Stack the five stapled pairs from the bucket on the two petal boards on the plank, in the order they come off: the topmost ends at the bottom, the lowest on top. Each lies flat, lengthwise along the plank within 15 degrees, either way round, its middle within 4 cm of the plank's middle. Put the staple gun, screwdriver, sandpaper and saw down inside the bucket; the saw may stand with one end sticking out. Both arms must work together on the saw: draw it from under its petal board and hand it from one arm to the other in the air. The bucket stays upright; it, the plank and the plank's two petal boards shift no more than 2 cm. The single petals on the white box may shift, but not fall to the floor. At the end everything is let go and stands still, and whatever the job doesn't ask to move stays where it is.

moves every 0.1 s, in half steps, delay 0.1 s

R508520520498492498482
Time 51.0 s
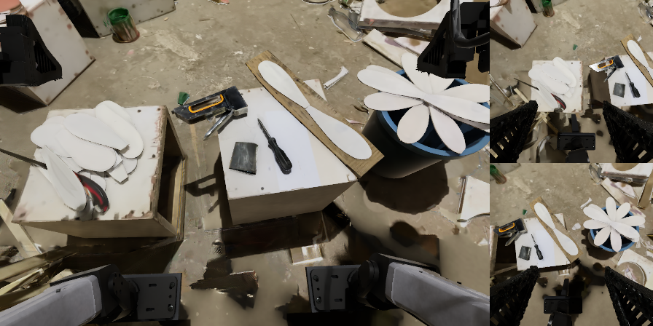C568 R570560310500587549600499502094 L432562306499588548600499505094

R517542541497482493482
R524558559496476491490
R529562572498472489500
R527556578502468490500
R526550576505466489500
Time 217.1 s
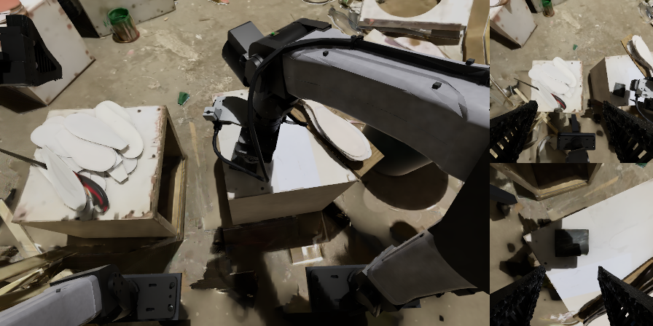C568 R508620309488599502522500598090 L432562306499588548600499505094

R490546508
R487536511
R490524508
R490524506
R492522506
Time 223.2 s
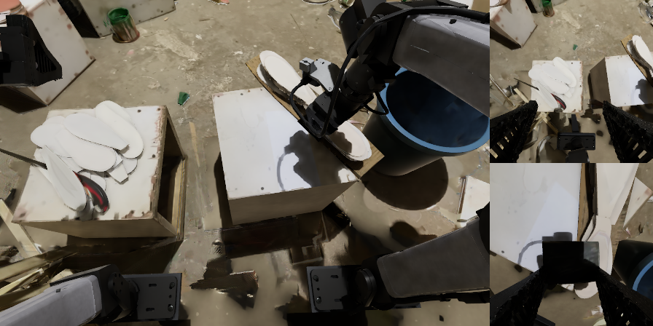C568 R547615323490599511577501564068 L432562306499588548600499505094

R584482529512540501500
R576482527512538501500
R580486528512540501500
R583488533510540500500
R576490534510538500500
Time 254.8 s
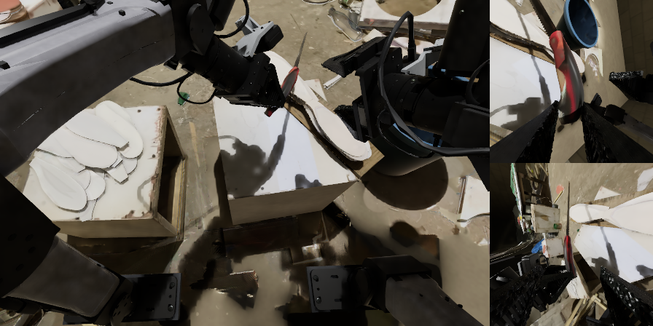C568 R537580317458561567542578454082 L518593319573568499560436452034

L526478475490516479490
L520476476492512480490
L517476477492512480490
L517476479492512480490
L517476479492512480490
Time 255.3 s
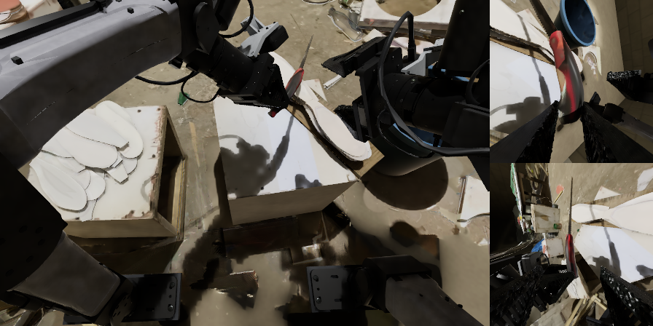C568 R537580317458561567542578454082 L519593318574567496557434451034

L517478481494510482490
L512482484493508486490
L509486488494506488490
L506490491496504491490
L503494495
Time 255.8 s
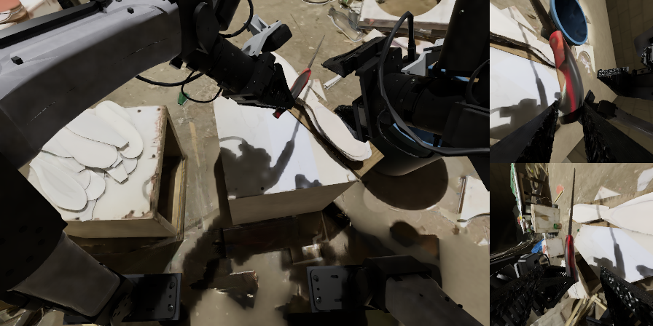C568 R537580317458561567542578454082 L521591316578562492551430450034

hold
hold
hold
hold
hold
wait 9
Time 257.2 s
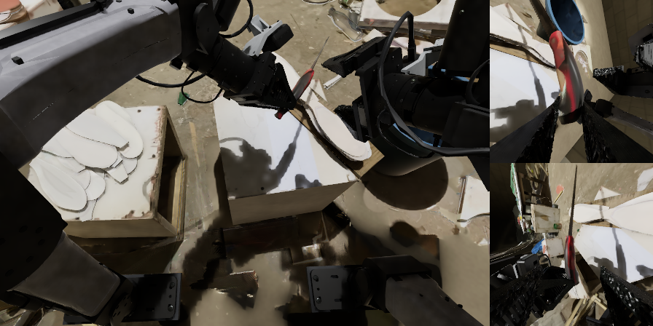C568 R537580317458561567542578454082 L522590315579560490549428451034

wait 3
R490516518500500500495
R477532538500500500495
R479530536500502500492
R480534545500504500492
R484524545504506501492
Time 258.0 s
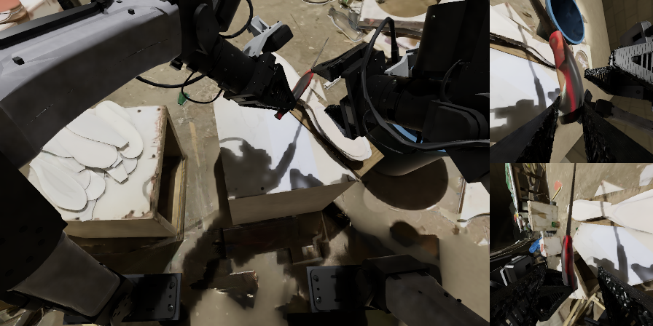C568 R534585320458563565544577454072 L522590315579560490549428451034

R481524549506504501492
R487520538503504503492
R490514535503504503494
R491510533505504503500
R489514532
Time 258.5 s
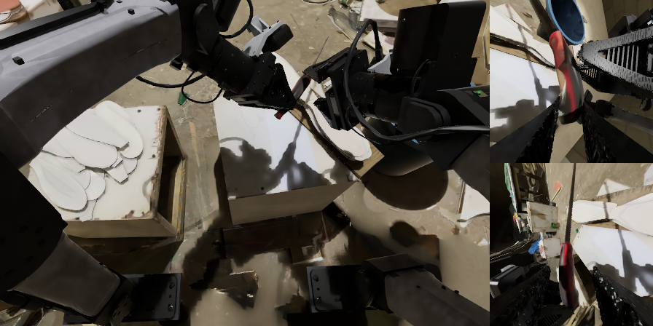C568 R532588325458563566544577454061 L522590316579560490549428451034

R489516530
R490516526
R490514526
R490516524
R491516523
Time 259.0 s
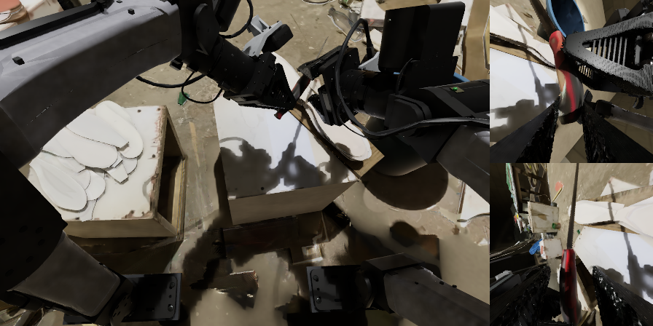C568 R530590328458562566544578455061 L522590316579561491549428451034

R494512517
R497510514
R497506512
R498508510
R498510510
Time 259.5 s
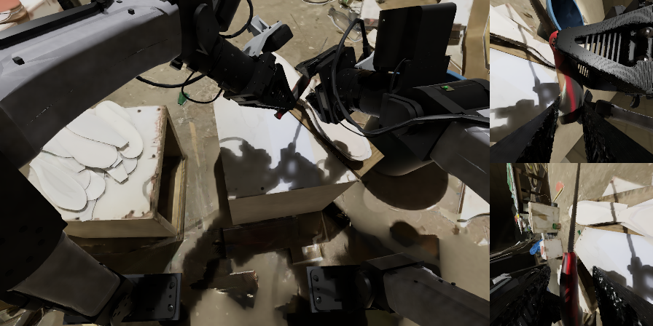C568 R529591330458561567543578456061 L522590316579561491549428451034

R498508510
R498508508
R499504506
hold
hold
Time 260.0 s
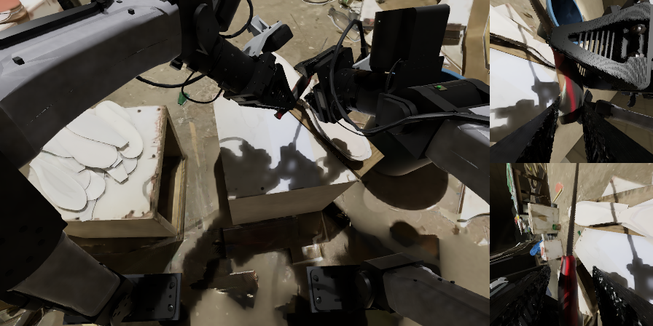C568 R529592331458561567542578455061 L522590316579561491549428451034

hold
hold
R500502498498500500460
R500502498498500500460
R500502498498500500460
